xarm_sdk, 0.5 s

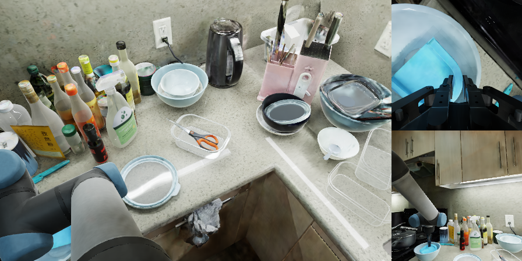R 571 268 87, 18 19 -97, 66 70 26, 15. Camera 143 2 766, 60 -26 -76, -39 -92 0
arm.set_servo_cartesian([571.1, 267.8, 87.2, 164.9, 0.2, 136.8])
arm.set_gripper_position(148)

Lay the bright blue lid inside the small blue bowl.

arm.set_servo_cartesian([570.4, 269.0, 79.3, 165.0, 0.1, 136.7])
arm.set_gripper_position(0)
